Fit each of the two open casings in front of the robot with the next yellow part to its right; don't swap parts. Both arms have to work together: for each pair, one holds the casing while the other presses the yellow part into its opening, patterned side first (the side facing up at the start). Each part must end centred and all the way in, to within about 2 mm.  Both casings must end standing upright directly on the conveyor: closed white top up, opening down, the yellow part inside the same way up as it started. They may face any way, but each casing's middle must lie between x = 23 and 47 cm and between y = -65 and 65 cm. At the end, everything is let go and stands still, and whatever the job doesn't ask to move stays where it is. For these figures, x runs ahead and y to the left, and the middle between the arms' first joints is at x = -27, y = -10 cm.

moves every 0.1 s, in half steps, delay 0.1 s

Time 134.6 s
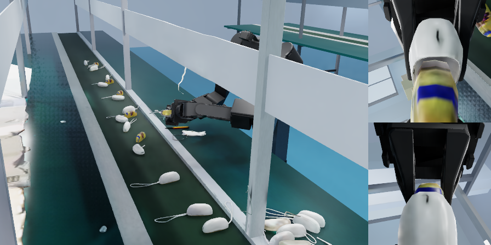C520 R486645689500459409508409541030e536660791 L484642682450533580495591459021e579619612

L518494490500480511490
L511498504501470515490
L523504514501470515490
L523504514501470515490
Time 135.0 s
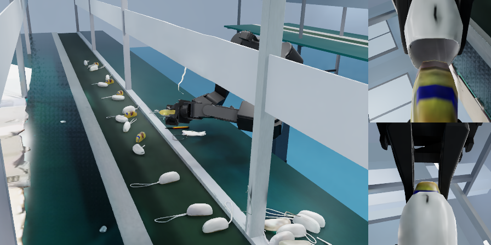C520 R486645689500459409508409541030e536660791 L483642679431526567495591459021e585623611

L519496513502470518490
L517496517504470518490
L518496521503486510490
L515492529
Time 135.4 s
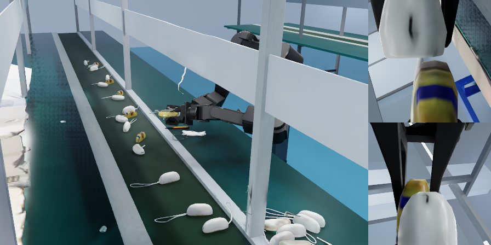C520 R486645689500459409508409541030e536660791 L484643679414518547496591458021e590629613

L508486513
L507490509
L506490508
L506488508
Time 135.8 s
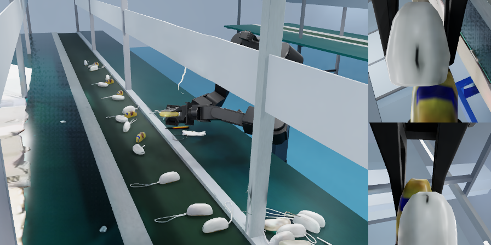C520 R486645689500459409508409541030e536660791 L485644680414518548496591459021e590631614

L504490506
L503494503
hold
hold
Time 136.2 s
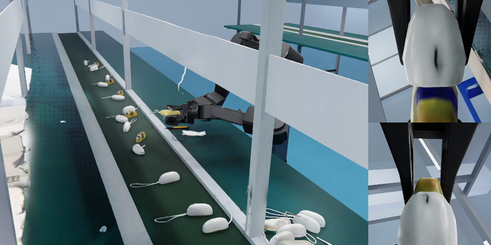C520 R486645689500459409508409541030e536660791 L486642681414517548494591459021e590631614

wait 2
L497500501501504498490
L494500504499510496490
L494502506
L494508506
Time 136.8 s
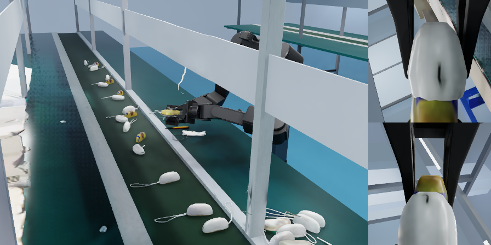C520 R486645689500459409508409541030e536660791 L487642683417518553494591459021e590631614

L495510515
L497512520
L500514523
L502512520
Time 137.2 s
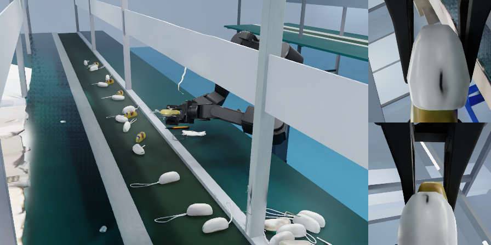C520 R486645689500458409508409541030e536660791 L486643684416518551494591459021e589631615

L502510520
L502510524
L505512527
L506510525
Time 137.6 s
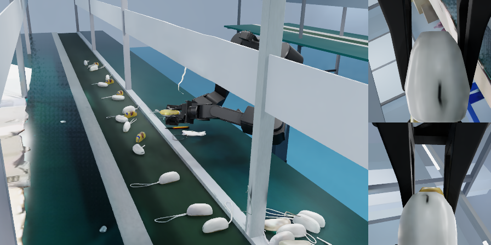C520 R486645689500458409508409541030e536660791 L485643685415518550494591458021e589632615

L507508524
L507508522
L507508522
L507508522
L507508522
L508508520
